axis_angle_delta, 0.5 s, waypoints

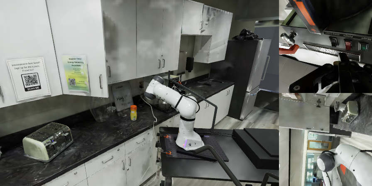R 18 -672 365, 15 -81 57, 87 38 31, 0. Camera 302 1081 883, 6 -94 -33, -100 -7 0

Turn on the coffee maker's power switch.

position: -0.2 0.5 0.5; rotation: -0.84 0.16 0.52 0.8; gripper: 0.0
